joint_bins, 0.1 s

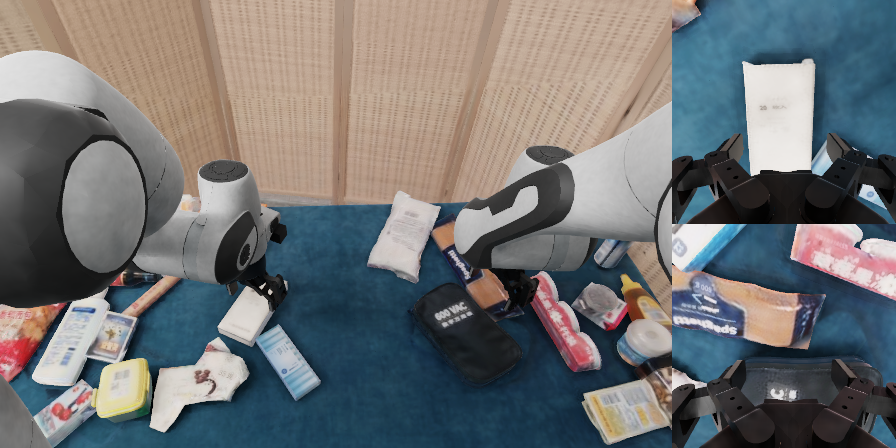R joints 4 12 -5 -139 1 150 9, 494 -262 81, 0 -1 -100, -83 -55 1, 85. L joints 9 14 -13 -141 7 155 -33, 475 205 52, 0 0 -100, -38 -92 0, 85. Camera -4 36 784, 68 1 -73, 3 -100 1

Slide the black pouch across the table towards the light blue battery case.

128 128 128 128 128 128 128 255 128 128 128 128 128 128 128 255
